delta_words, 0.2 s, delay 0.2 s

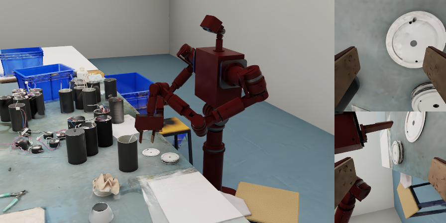R -39 743 1812, 5 25 -97, -2 97 25, 69. L -111 764 1647, -16 99 -7, 89 17 43, 60. Camera 843, 0 34 94, 100 0 0

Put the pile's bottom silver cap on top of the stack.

R right 0 open 1 L near 2 tipaway 0 close 5
